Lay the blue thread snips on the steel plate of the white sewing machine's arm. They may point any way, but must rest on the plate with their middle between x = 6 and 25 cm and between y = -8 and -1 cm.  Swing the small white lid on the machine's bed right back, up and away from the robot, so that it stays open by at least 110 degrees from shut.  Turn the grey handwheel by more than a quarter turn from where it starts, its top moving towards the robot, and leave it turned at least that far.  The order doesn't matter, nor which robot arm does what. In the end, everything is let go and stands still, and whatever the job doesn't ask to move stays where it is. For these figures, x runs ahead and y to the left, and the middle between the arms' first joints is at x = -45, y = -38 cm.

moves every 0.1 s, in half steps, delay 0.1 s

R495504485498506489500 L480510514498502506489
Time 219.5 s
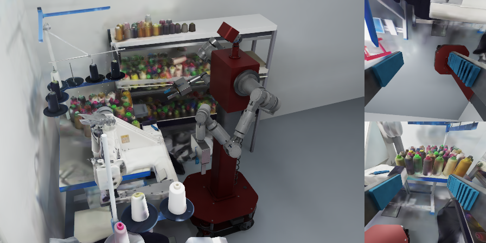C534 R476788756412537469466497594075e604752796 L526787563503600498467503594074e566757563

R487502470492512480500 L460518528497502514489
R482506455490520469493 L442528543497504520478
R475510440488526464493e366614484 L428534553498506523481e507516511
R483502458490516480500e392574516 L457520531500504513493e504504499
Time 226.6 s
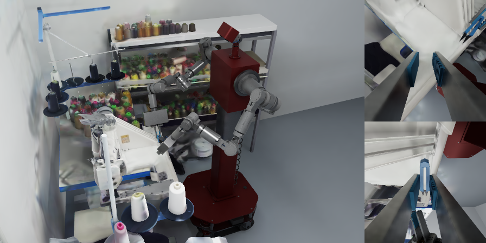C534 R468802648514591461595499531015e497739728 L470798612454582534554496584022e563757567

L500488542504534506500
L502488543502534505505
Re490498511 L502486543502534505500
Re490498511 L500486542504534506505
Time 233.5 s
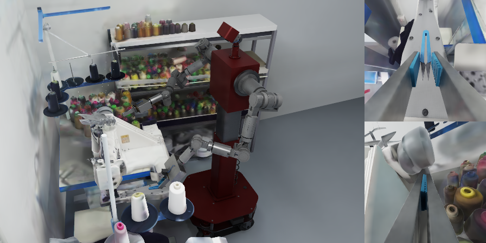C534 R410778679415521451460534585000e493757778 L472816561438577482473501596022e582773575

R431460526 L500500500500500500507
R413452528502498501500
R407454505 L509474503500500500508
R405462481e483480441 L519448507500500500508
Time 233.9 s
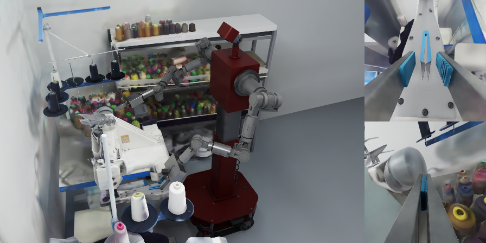C534 R394771684415522451460534585000e488751779 L473815561438577482473501596036e582773575

R427472474e494492434 L536434524501500498522
R452480468 L547424540500500500520
R479486471 L541434540499500502518
R504494472 L535452538500500500513
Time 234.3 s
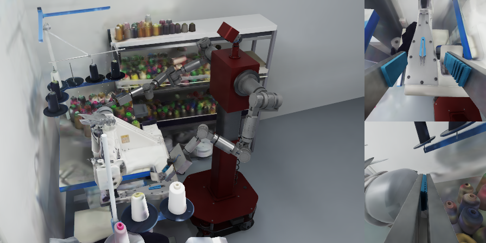C534 R380765679415521452460533585000e485747768 L480801566438577482473500596065e583774574

R512498479 L518476521
R512496490e510514489 L503494503
R513498492e513518492
R513498492
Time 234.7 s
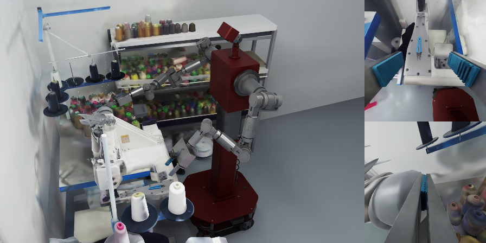C534 R381764676415521452460533586000e486748765 L484796571438577482473500596073e583774576

R515498493
R518500492
R517502495
R518502496
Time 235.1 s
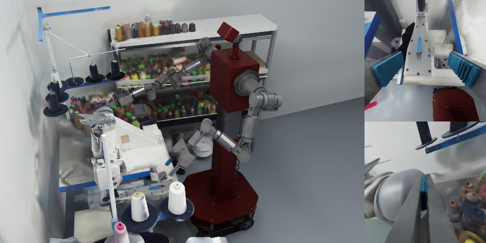C534 R383764677414522454462533586000e487749765 L484796571438577482473500596073e583774576

R518504496e515520501
R516506497e515522499
R517506495
R517506495
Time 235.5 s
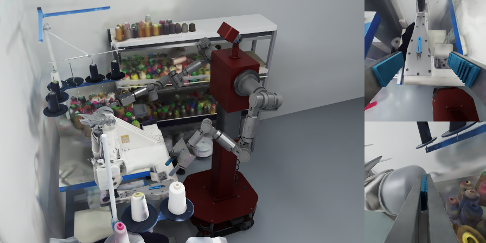C534 R386765678414522454462533586000e489752766 L484796571438577482473500596073e583774576

R516510497
R517510495
R515510495
R513512494
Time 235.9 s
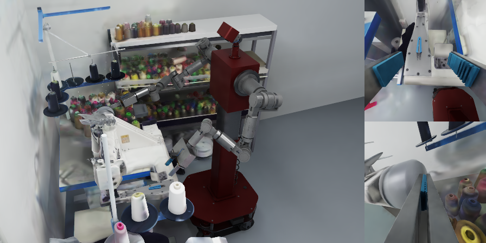C534 R389767678414522454462532587000e490755767 L484796571438577482473500596073e583774576

R513514494e517520495
R513518494e517520493
R511520493
R509520493
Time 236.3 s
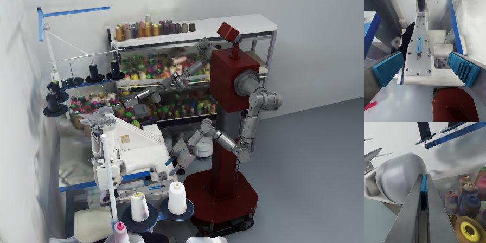C534 R390770679414521454462533586000e493758767 L484796571438577482473500596073e583774576

R507522492
R503522492
R502520490
R500520489
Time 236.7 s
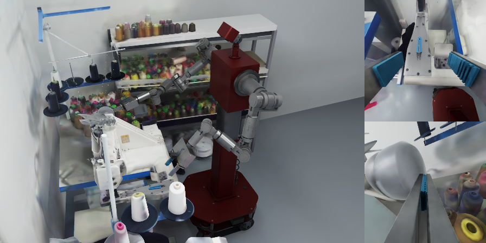C534 R390774679414521454462533586000e494759766 L484796571438577482473500596073e583774576

R498520489 Le498504510
R495518490 Le498504510
R491514488
R490514488
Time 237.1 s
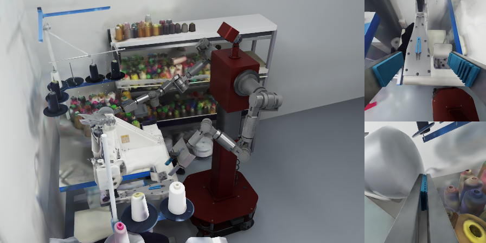C534 R388778678414521454462533586000e495759763 L484796571438577483474500596073e583775577

R489510490
R488508493
R490504516
R493500538
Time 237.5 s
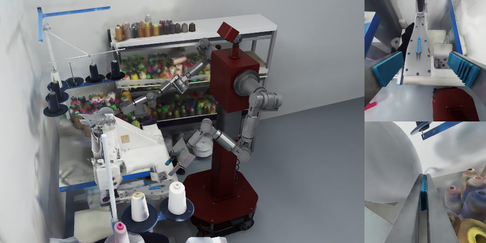C534 R385780677415521453461533586000e495759762 L484796571438577483473500596073e583775577

R518498549500500500514
R546496549500502500507
R569500557498502499514
R590496551500500500515
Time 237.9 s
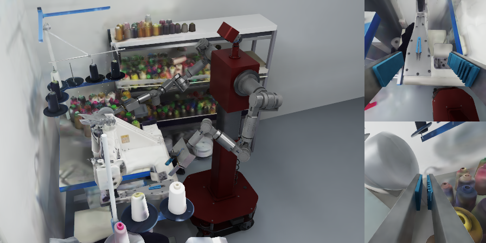C534 R393779685415521451459534585012e498762774 L484796571438577483473500596073e583775577

R596500554501500498537e557534578
R592498558498500499533e565532572
R576504549499500497530
R559502538501500498520
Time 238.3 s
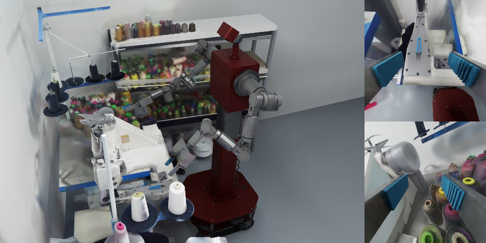C534 R412779697415521451459534585061e508768790 L484796571438577483473500596073e583775577

R528502523502500501505
R507500505
hold
hold
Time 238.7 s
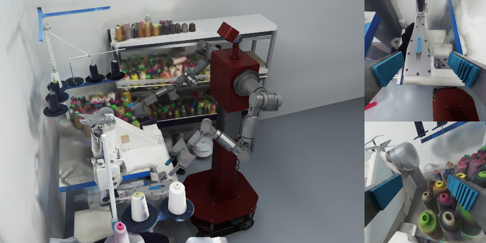C534 R418779701415521451459534585073e512769795 L484796571438577483473500596073e583775577

hold
hold
hold
hold
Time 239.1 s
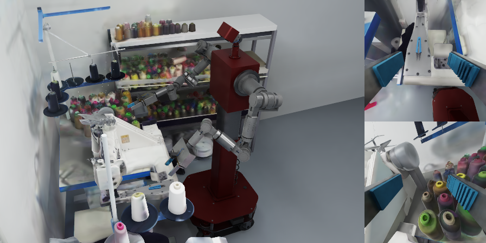C534 R418779701415521451459534585073e512769795 L484796571438577483473500596073e583775577

hold
hold
hold
hold
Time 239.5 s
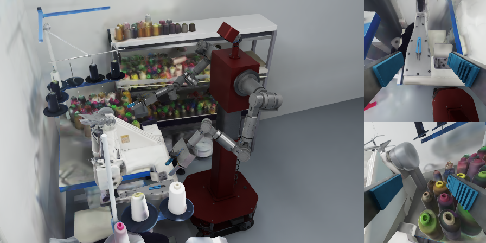C534 R418779701415521451459534585073e512769795 L484796571438577483473500596073e583775577

hold
hold
hold
hold
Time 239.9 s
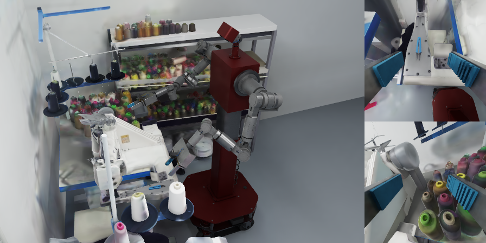C534 R418779701415521451459533585073e512769795 L484796571438577483473500596073e583775577

done
